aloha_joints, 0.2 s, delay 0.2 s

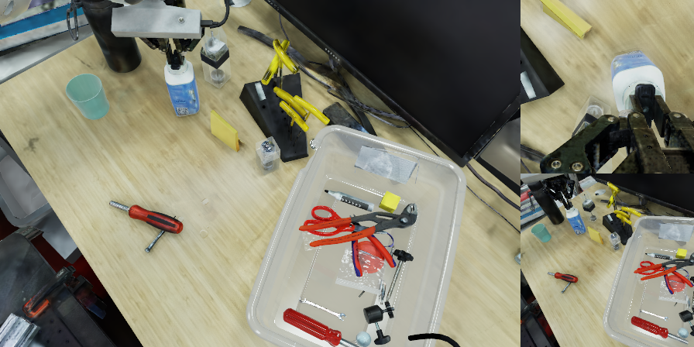R joints 10 27 13 -99 -6 126 -17, 616 243 167, 0 0 -100, -64 76 0, 17. Camera 309 -282 813, 33 32 -89, 69 -72 0
[0.174, 0.466, 0.226, -1.734, -0.105, 2.200, -0.296, 0.20]

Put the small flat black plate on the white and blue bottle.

[0.172, 0.460, 0.226, -1.742, -0.104, 2.201, -0.298, 0.32]
